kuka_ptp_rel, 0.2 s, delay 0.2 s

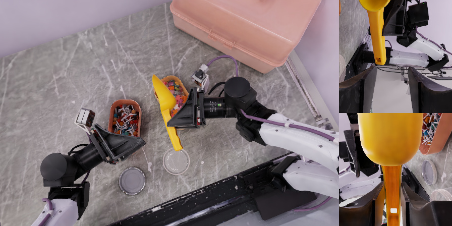R joints 21 83 27 36 -46 74, 256 -49 158, 35 91 -23, -5 -22 -97, 22. L joints -18 87 23 61 57 -89, 237 55 189, 26 -97 -3, 3 -2 100, 46. Camera 146 -8 752, 23 -7 -97, -35 -94 -1

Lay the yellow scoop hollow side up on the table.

R: PTP_REL {A1 1.39, A2 2.32, A3 -0.15, A4 4.46, A5 1.38, A6 2.82}
R: GRIP(0.0)
L: PTP_REL {A1 0.00, A2 -0.08, A3 -0.07, A4 -0.03, A5 0.01, A6 0.06}
L: GRIP(46.1)
